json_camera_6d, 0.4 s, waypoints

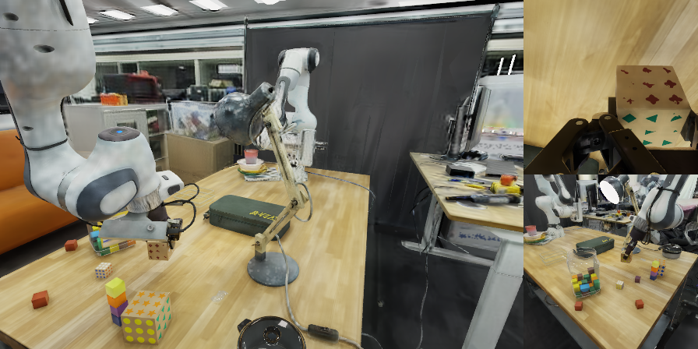R -270 187 695, -2 77 64, -100 -4 1, 54. Camera 490, 2 -95 -30
{"arm": {"position": [-0.270, 0.187, 0.695], "rotation": [-0.036, 0.635, -0.772, -0.999, -0.041, 0.012], "gripper": 0.054}}

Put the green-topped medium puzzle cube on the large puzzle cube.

{"arm": {"position": [-0.231, 0.188, 0.552], "rotation": [-0.065, 0.631, -0.773, -0.998, -0.041, 0.051], "gripper": 0.013}}
